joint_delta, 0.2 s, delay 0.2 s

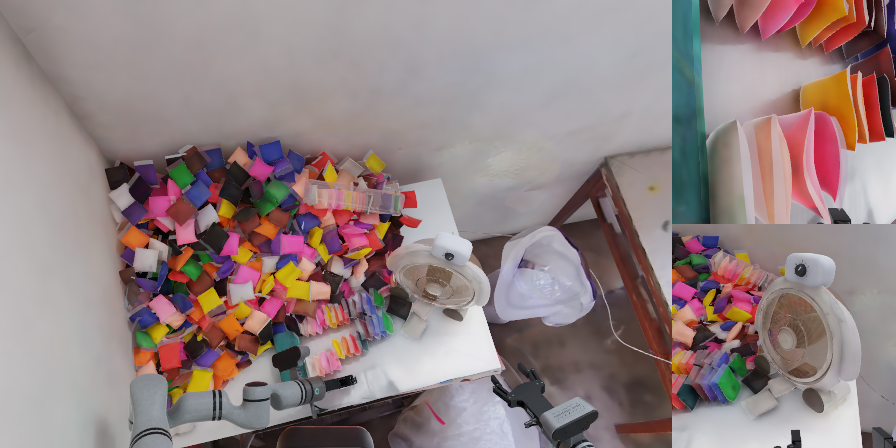R joints -19 102 -23 -99 -90 -106 118, 236 -422 207, 77 30 -56, 37 -93 1, 64. L joints -42 -101 158 96 155 29 -289, 261 -84 19, 23 -67 -71, 10 -71 70, 0. Camera 64 -21 1300, 45 -2 -89, -2 -100 1

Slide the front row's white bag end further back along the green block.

L470576529473424405521500
